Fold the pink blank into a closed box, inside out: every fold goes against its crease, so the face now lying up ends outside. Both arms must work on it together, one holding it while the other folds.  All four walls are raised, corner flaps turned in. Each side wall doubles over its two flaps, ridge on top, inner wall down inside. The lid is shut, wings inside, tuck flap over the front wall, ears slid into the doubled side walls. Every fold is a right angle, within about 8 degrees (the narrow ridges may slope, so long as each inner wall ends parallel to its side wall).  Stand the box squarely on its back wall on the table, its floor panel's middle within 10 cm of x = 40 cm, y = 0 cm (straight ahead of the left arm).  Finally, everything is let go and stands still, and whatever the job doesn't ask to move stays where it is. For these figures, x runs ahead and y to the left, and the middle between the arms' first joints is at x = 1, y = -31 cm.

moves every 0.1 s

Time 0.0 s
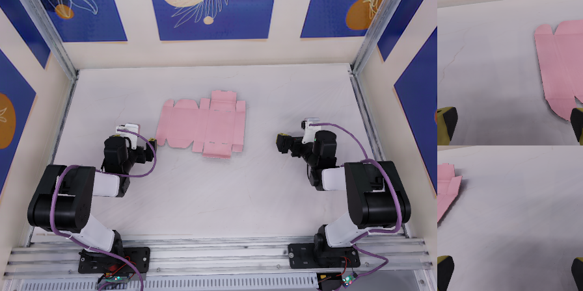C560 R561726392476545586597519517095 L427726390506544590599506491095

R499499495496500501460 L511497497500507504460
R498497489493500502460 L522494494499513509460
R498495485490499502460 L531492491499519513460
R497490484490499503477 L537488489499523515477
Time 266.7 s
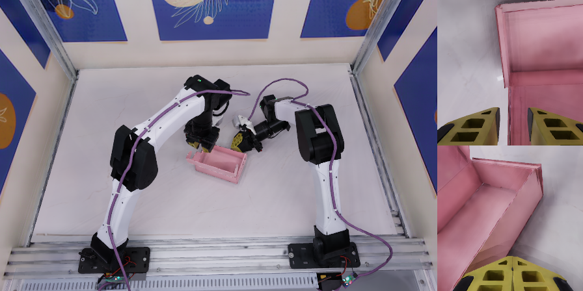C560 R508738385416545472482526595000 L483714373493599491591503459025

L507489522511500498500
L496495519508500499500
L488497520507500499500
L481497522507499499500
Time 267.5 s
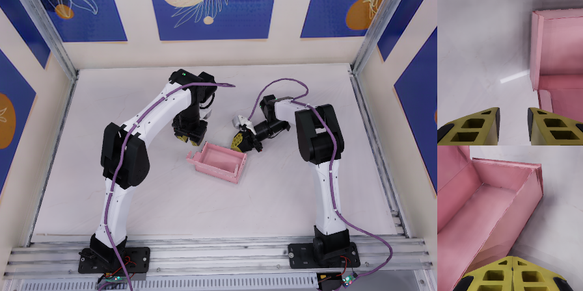C560 R508738385416545472482526595000 L473714378493599492592503460025

L479492523517511494500
L479492525521516493500
L482490530525519491500
L484490531527521490500
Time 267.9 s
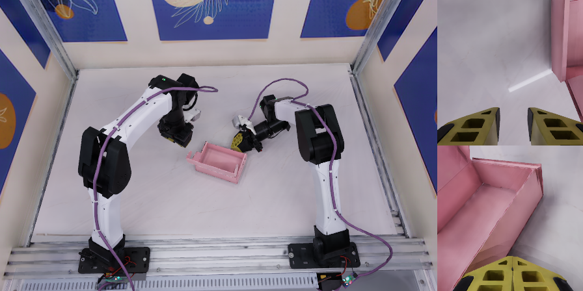C560 R508738385416545472482526595000 L463714378499600502586502449025

L484492530528522489500
L487492524528522489500
L490491521528523488500
L497489516528522488500
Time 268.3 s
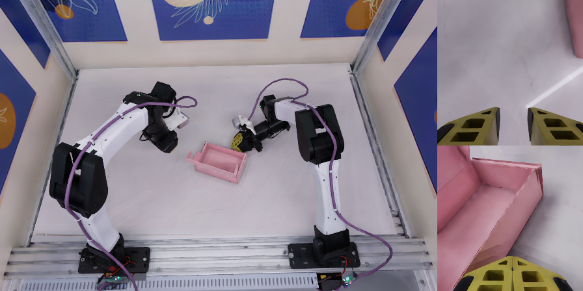C560 R508738385416545472482526595000 L454716376507598516576505435025

L502488515526520488500
L506487516524518489500
L510487520520513491500
L510487520518511492500
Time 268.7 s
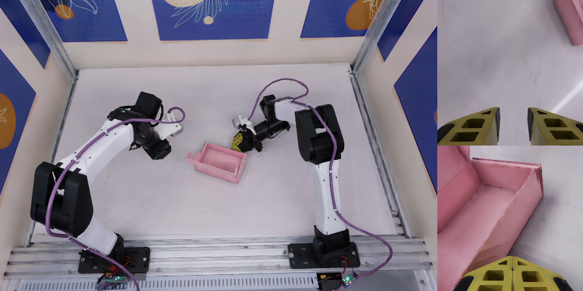C560 R508738385416545472482526595000 L452716373517595526565509425025

L509488518517509493500
L506488514516508493500
L505487513516508493500
L506486513516508492500
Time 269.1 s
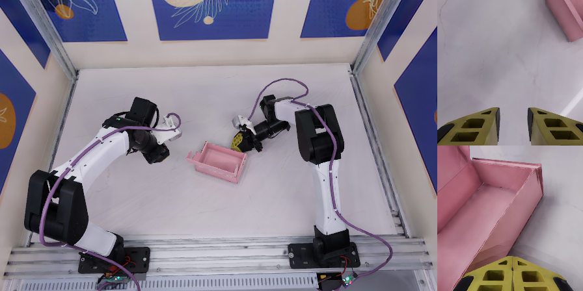C560 R508738385416545472482526595000 L451716371522593530560511421025

L506486514516508493500
L507486516514506494500
L509485519513504495500
L509486520511502495500
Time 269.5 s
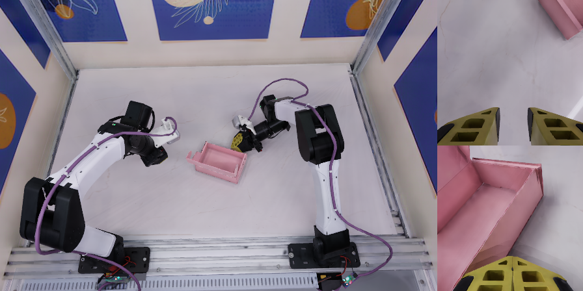C560 R508738385416545472482526595000 L451716371525591532556513418025

L508487519510501495500
L508487518510501496500
L506488517509500496500
L505490514508500497500
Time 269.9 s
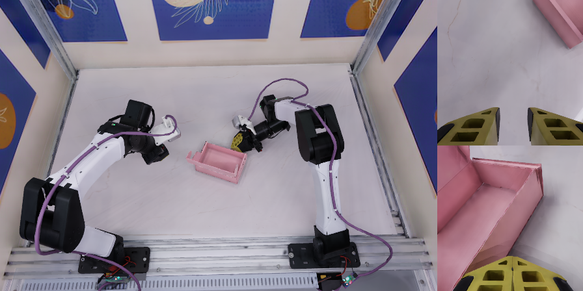C560 R508738385416545472482526595000 L452715373528589536556515419025

L503493510506500498500
L502496506503500499500
L501499503
hold
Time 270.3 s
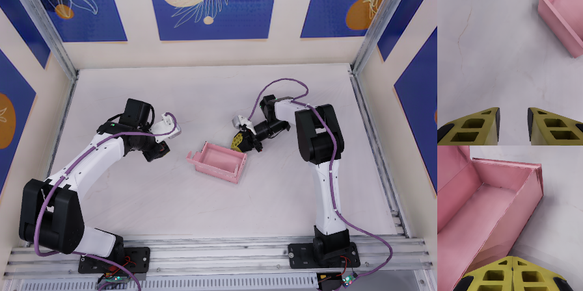C560 R508738385416545472482526595000 L453713375530587540556518419025

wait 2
L496502492504506498500
L493503485509511496500
L491503478513516494500
L495498478516520493500
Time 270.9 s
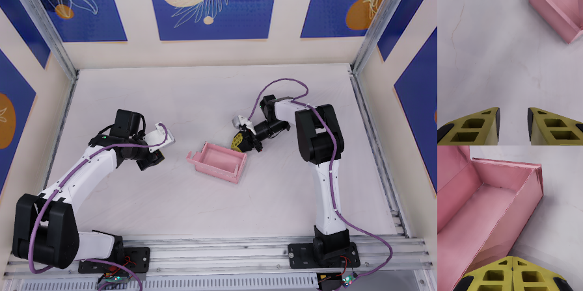C560 R508738385416545472482526595000 L449715369536583543551521416025

L502496480518523492500
L506497480519524492500
L511498478519524492500
L515497478519524491500
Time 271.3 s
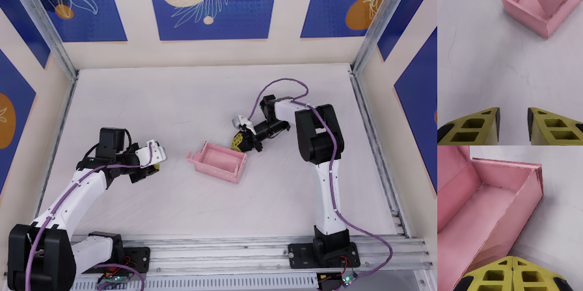C560 R508738385416545472482526595000 L448716362550573547536532412025

L519496479519524491500
L521496479519524491500
L523496480519524491500
L524496481519524491500
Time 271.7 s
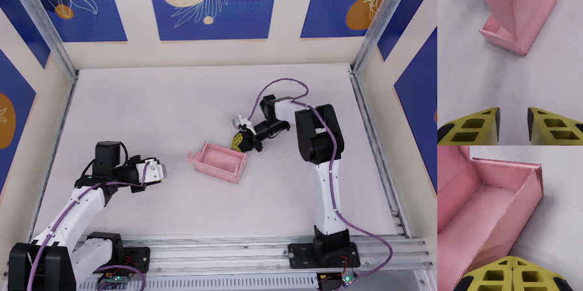C560 R508738385416545472482526595000 L453717355566560546520545413025

L526495483519523491500
L527494484519523491500
L529492486518522491500
L531491488517521491500
